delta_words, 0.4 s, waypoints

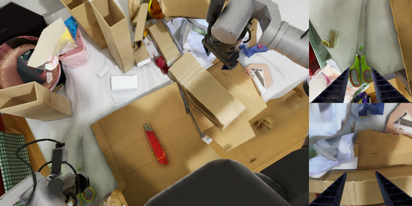R 207 899 330, 9 100 2, 68 -5 -73, 65. L -250 928 -60, -2 99 14, 99 0 14, 49. Camera 989, 0 98 20, 100 0 0

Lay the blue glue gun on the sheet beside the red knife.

R right 160 up 14 away 70 tipaway 4 cw 25 tipright 2 open 1 L right 0 tipaway 0 open 1
